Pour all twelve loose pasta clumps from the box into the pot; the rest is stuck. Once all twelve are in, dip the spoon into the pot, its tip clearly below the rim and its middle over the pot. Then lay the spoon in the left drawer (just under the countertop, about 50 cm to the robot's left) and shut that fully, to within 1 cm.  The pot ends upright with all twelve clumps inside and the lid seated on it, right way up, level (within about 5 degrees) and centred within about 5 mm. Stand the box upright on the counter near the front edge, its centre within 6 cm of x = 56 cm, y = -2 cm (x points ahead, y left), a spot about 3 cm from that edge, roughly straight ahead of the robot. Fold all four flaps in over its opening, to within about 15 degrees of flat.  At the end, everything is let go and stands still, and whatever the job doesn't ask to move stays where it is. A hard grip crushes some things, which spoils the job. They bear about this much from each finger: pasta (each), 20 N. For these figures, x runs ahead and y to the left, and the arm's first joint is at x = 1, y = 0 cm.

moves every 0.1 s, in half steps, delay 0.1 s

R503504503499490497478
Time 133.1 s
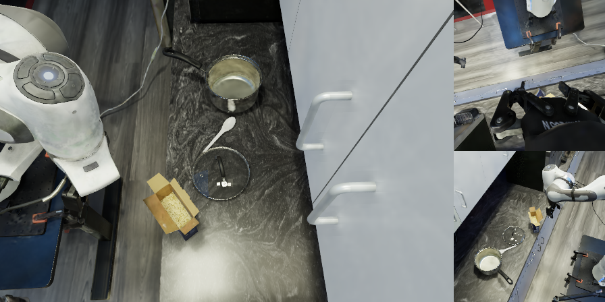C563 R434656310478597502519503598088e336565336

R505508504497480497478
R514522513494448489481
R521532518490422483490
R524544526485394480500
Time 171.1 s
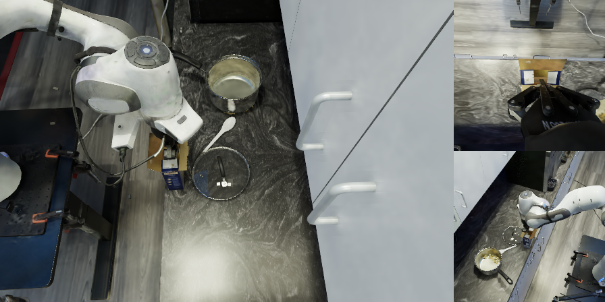C563 R470683343498600501495499600000e360571341

R420432497500502480500
R396448498500502476500
R384468501501502474500
R385500504502502477500
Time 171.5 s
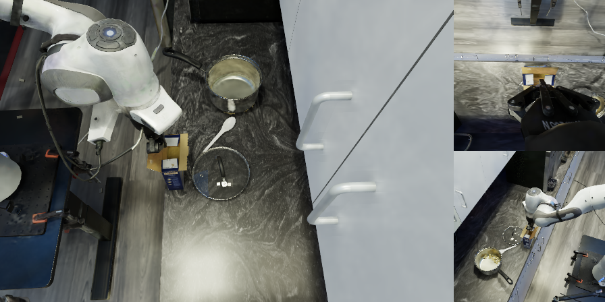C563 R464675342504600500495500600000e350567340

R395524506504502482500
R425558506504502486500
R454584506502502490500
R491564505501502492500
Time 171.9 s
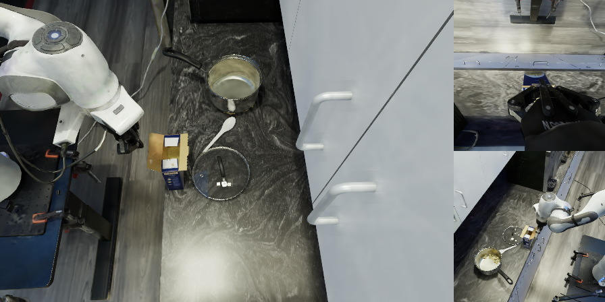C563 R449676342511599500496500600000e333565337

R521536503502502495500
R548502501501502498500
R565482502501502503500
R576480505501502507500
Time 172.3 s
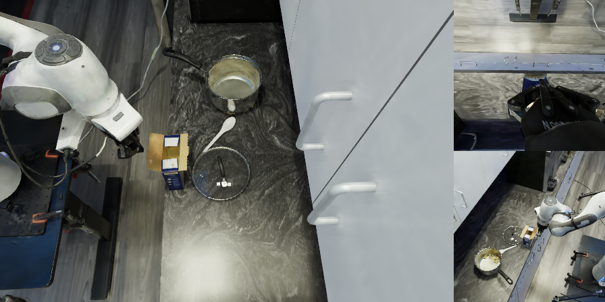C563 R449681342513599500496501600000e335565337

R578488506502502514500
R579512509502502514500
R576532512503500517500
R562548512503500517500
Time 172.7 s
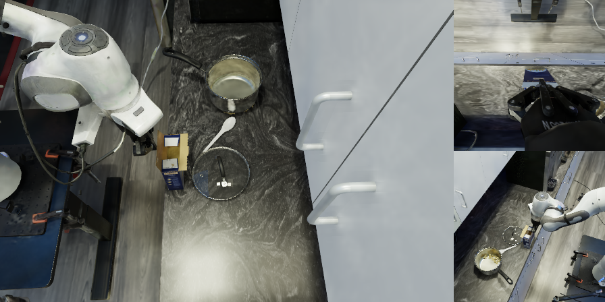C563 R459677341509600499497502600000e343566339

R550552511505500518500
R536544512505498513500
R526532511505498509500
R517514510505498504500
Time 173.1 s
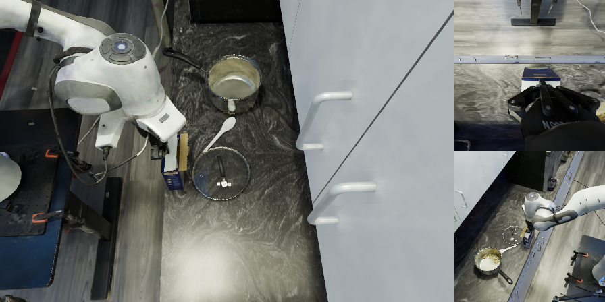C563 R465684342502600498497502600000e355569341

R509502509
R504482511
R500468509
R498472510
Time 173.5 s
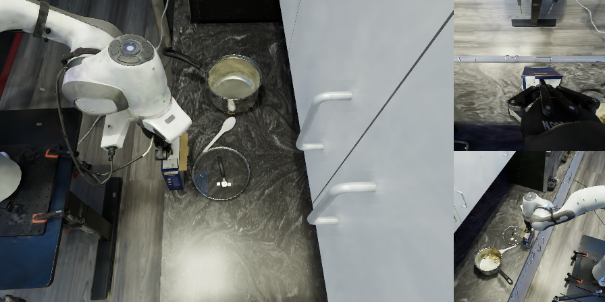C563 R466684341501600498497502600000e357570341

R496478509
R493488510
R493496510
R494498508
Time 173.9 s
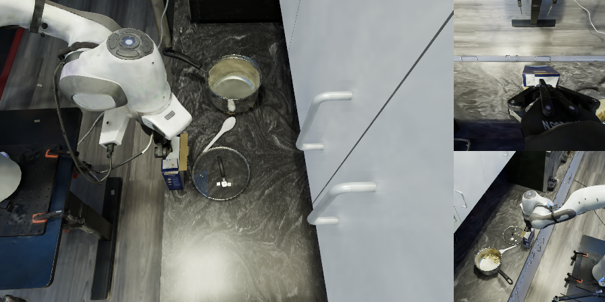C563 R467681341501600498497502600000e356569341

R496500509
R496500509
R498500505
R497500503
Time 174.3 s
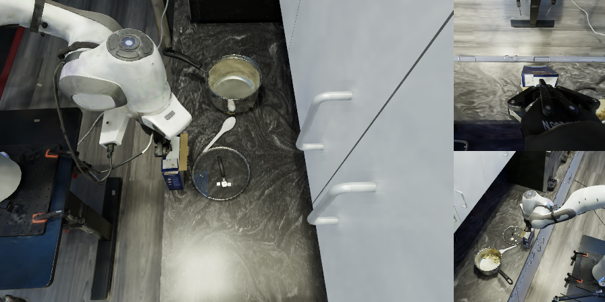C563 R466681342500600500497500600000e356569341

hold
hold
hold
hold
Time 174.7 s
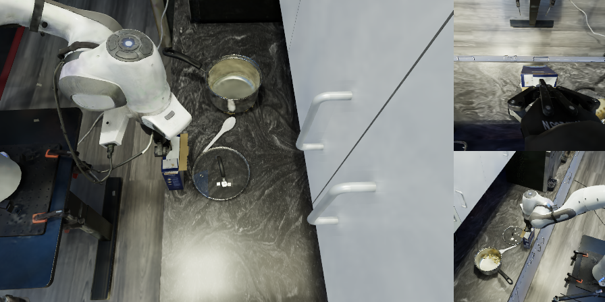C563 R466680343500600500496500600000e356569341

R508498501501500503500
R518498499499502506500
R539494500499502513500
R561494501499502517500
R583500500498502523500
R598510500498500525500
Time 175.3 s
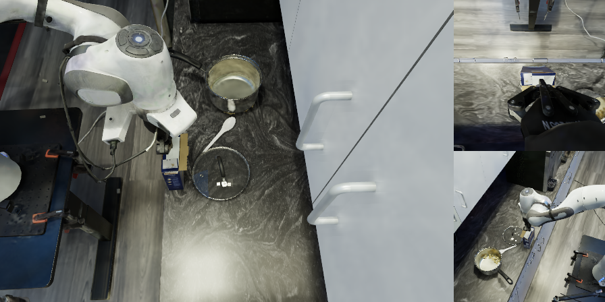C563 R467678343496600501497499600000e358570341

R604520498497500527500
R605526496497500527500
R590534494497500527500
R578540491498500525500
